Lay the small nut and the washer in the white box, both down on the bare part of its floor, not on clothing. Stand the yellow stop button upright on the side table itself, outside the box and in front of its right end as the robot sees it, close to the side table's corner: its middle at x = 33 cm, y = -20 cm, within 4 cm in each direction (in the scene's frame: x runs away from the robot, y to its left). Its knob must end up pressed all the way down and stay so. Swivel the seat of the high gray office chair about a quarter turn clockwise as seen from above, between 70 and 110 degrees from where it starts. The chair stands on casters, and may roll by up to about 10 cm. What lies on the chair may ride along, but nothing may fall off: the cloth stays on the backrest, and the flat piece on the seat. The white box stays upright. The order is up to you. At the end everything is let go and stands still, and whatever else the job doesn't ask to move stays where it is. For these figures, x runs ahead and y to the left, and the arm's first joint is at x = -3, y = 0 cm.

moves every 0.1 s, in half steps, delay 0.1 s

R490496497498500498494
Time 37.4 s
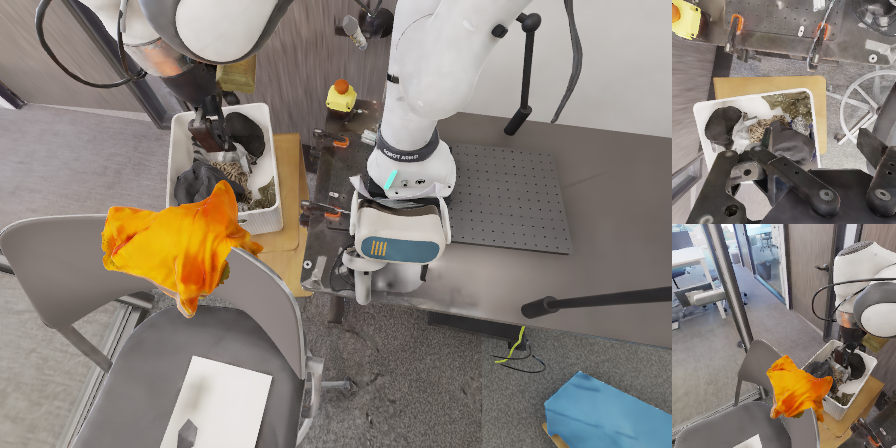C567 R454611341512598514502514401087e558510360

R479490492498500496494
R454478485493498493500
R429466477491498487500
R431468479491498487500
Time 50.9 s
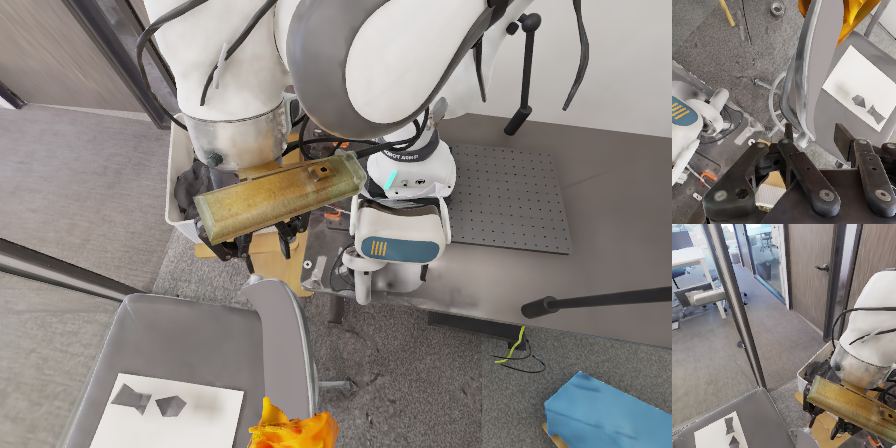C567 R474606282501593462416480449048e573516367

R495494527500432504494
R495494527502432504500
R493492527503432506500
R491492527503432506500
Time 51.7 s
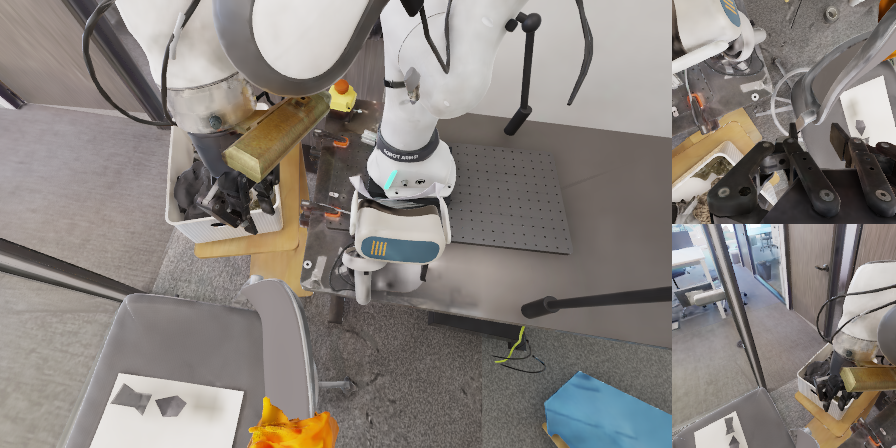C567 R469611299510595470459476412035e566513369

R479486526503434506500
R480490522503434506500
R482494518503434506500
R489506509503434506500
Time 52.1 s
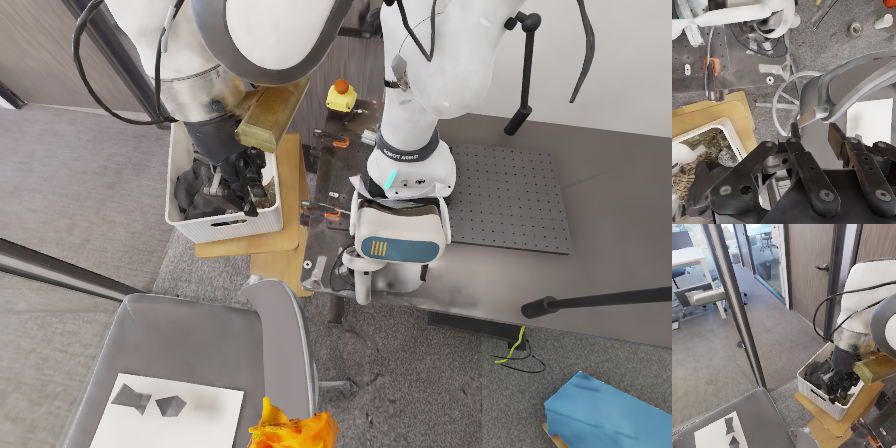C567 R466613307512596476486477404036e563512369

R494516501502434504500
R499528492503434506500
R499538488503434506500
R499546486501434508500
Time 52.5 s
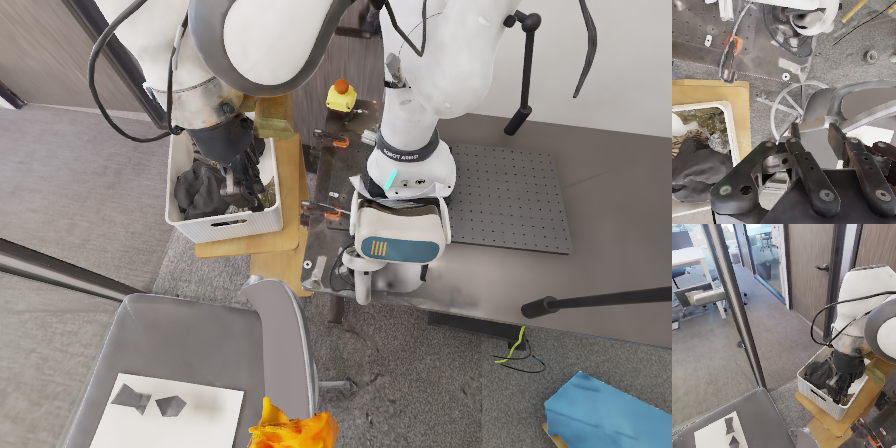C567 R466619309514597482515480403036e559510369

R499548486501436510500
R499548486501436510500
R499548486501436510500
R499548486501436510500
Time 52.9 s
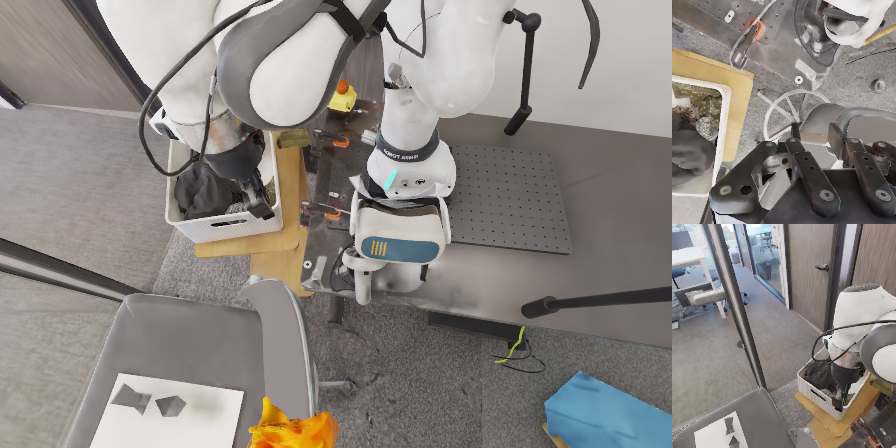C567 R468628310514598487542483411036e554509368

R497548486503436510500
R497550486503436510500
R494550484503436510500
R496552484501436510500
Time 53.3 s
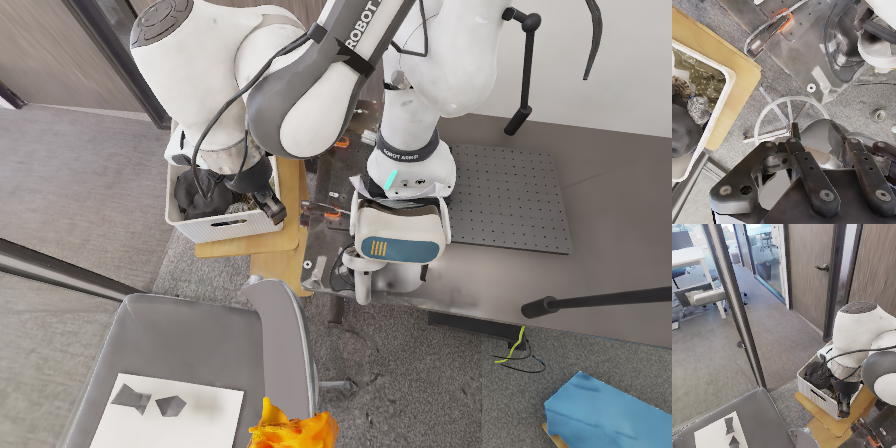C567 R469637312511599493566487426036e549508367

R496552484501438510500
R496552484501438510500
R496552484503438510500
R496552482503436510500
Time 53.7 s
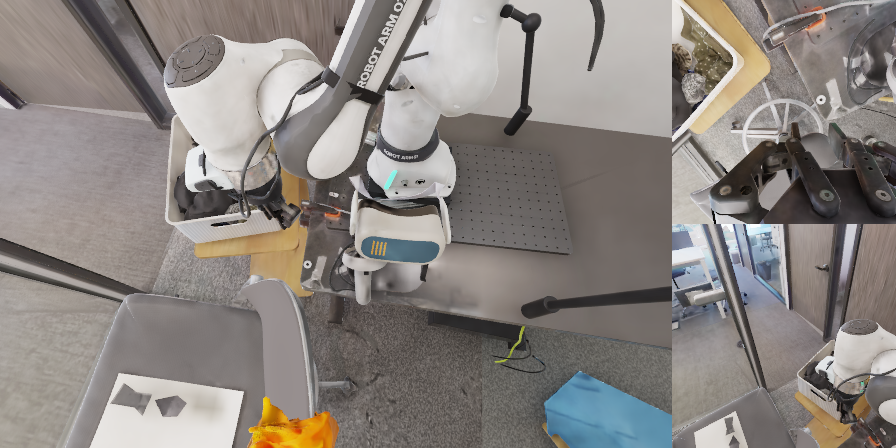C567 R470646313506600497585493447036e544507365

R496554480503436510500
R498558476503442510500
R501564472503446508500
R510572461501458506500
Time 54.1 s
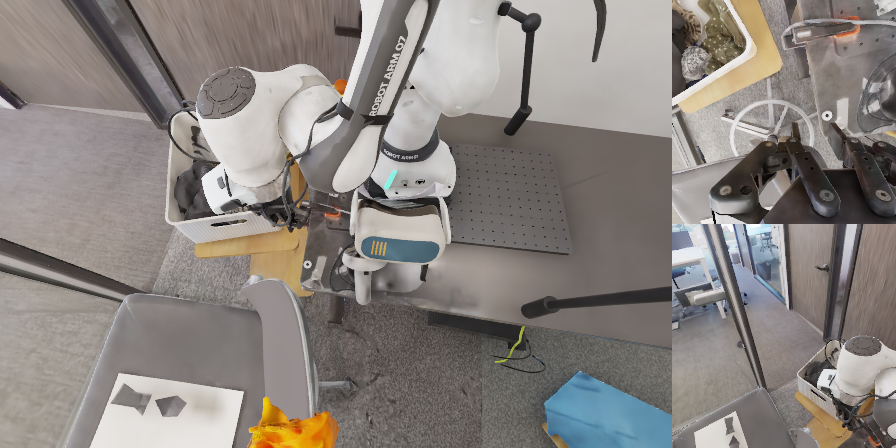C567 R471655314501600500596499471036e537507362

R517580450500468502500
R511560453500478500500
R513560448500486498500
R511558447500492498500
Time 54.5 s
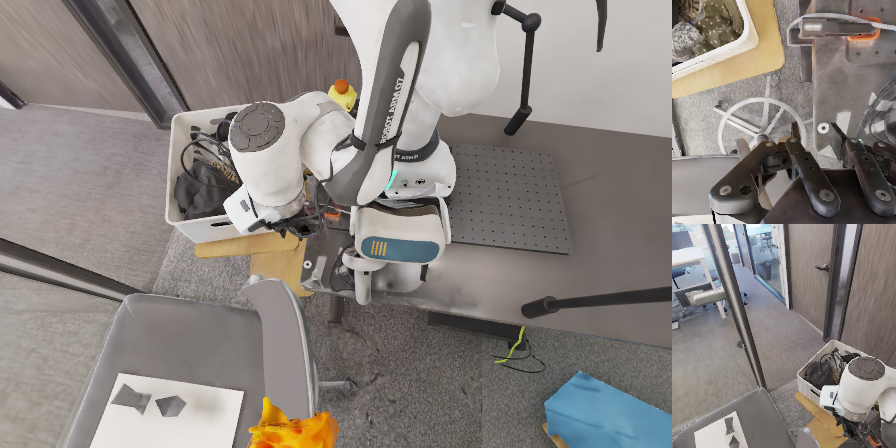C567 R475665312499600500598501483036e527508356

R510556445
R505542451
R501538452
R493534452
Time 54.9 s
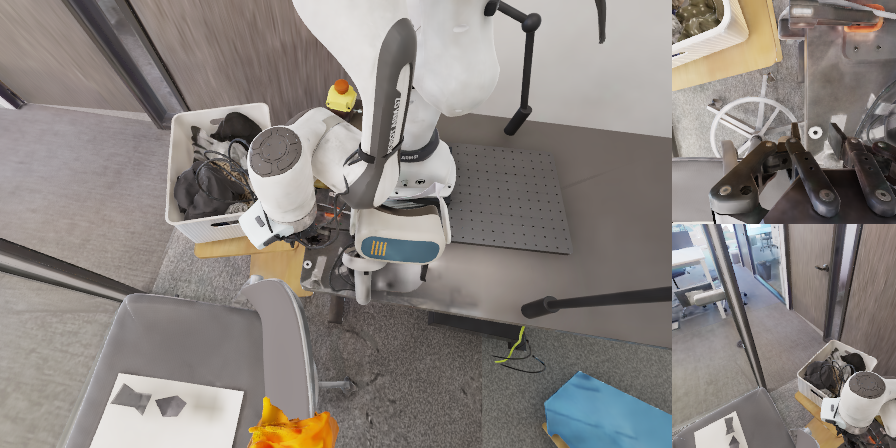C567 R479672309499600500599501484036e518510351

R489530455
R488530457
R486526459
R484522461
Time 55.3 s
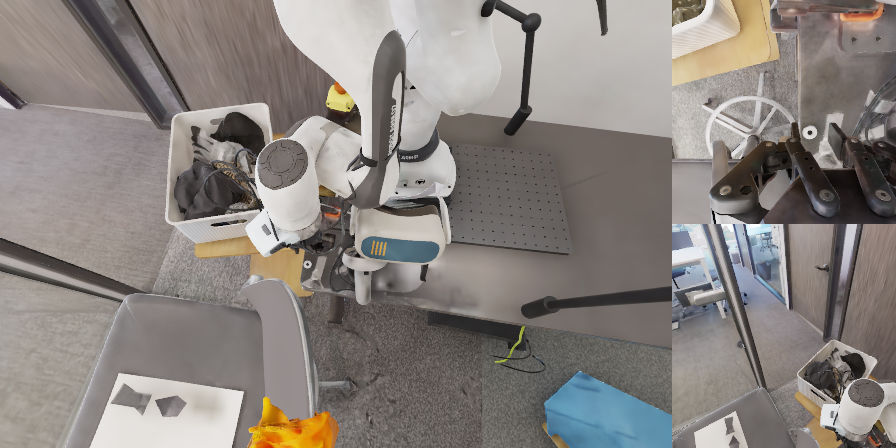C567 R481676307500600500599500484036e513512348

R484522463
R482520466
R482522466
R481518468
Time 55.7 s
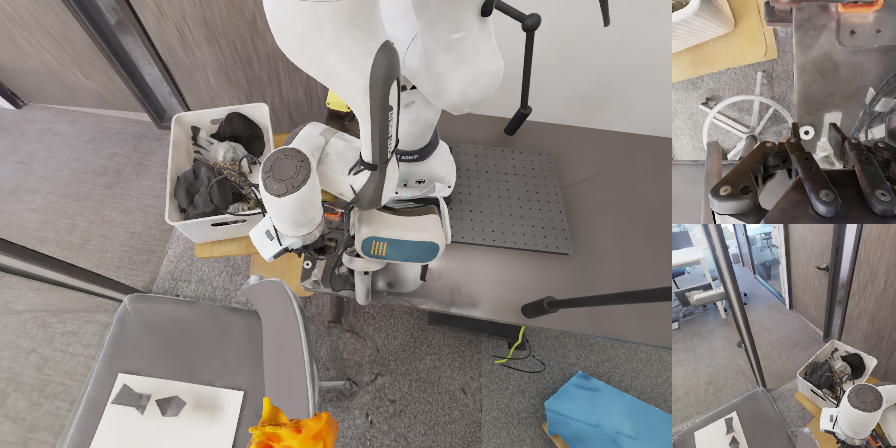C567 R482678305500600500599500484036e510513346

R479512470
R477508472
R475506472
R475504474
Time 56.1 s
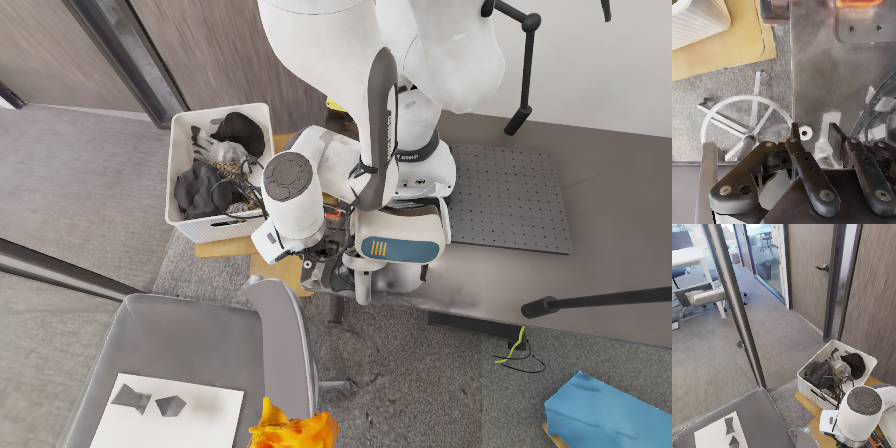C567 R483679305501600500599499484036e509514344

R475504474
R478504478
R484504486
R491504495
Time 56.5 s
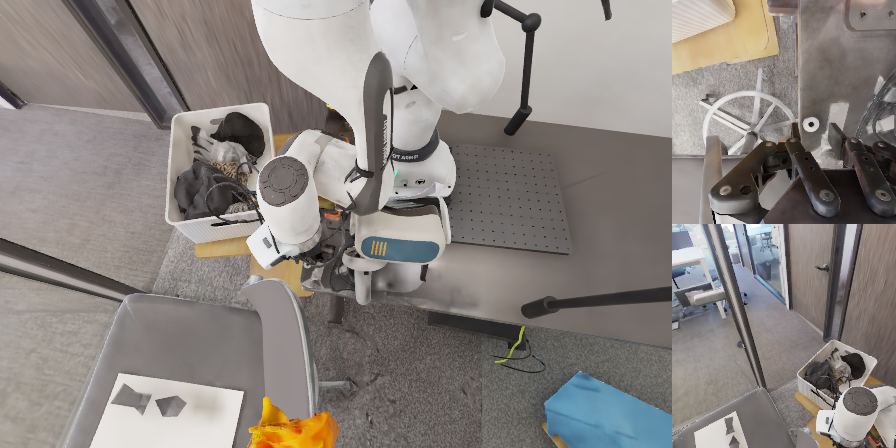C567 R480679302499600499599500485036e508515343

hold
R500500504
R502498504
R502496504
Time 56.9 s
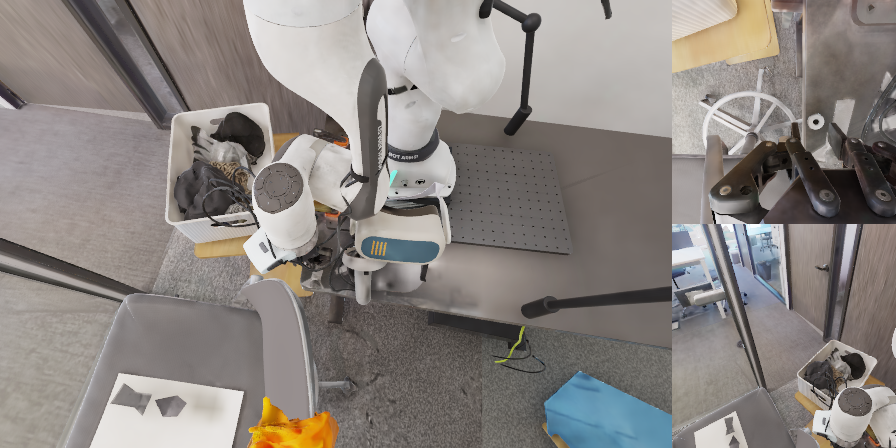C567 R479680301500600500599500485036e507516342

R502496502
R502496502
R502496502
R502496502
R500496502
R500496502
R500496502
R500496502
R500496502
R502496504
R502498504
hold
